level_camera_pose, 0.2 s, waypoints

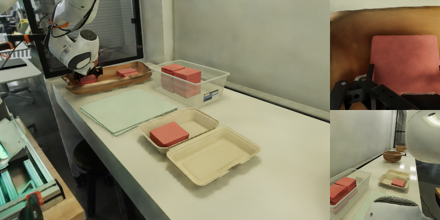R -436 381 1155, -34 76 56, 86 0 52, 88. Camera 409, -2 45 89, 100 5 0
R391595539466576556586500552088

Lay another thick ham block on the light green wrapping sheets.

hold
